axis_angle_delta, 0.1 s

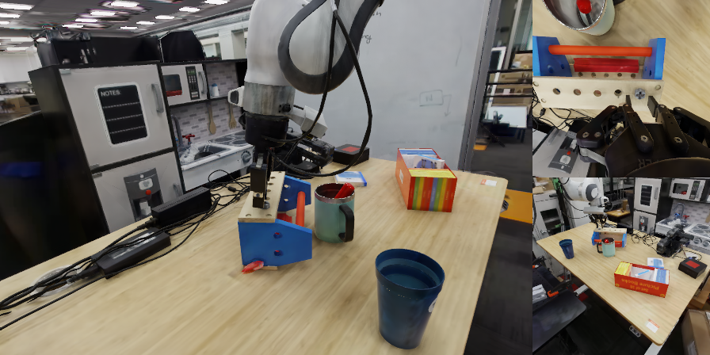R 663 182 142, 12 8 -99, -53 85 0, 37. Camera 310 562 386, 61 -70 -36, -77 -64 -6

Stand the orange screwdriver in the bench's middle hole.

position: -0.8 -0.7 3.7; rotation: -0.30 0.93 -0.21 0.3; gripper: 3.6
